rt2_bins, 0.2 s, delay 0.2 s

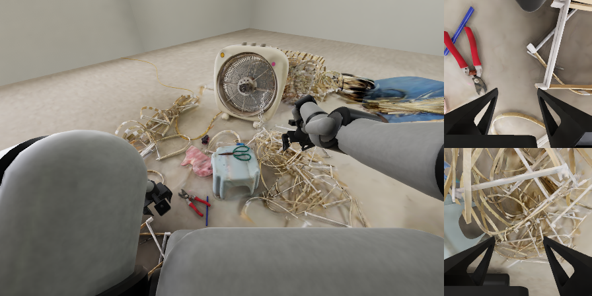R 592 -285 187, 8 0 -100, 3 -100 0, 89. L 346 318 90, -14 -12 -98, -71 71 1, 74. Base. Camera 65 60 733, 70 0 -72, 0 -100 0

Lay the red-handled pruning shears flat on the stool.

0 128 128 128 128 128 128 3 136 118 128 131 129 137 42 128 128 128
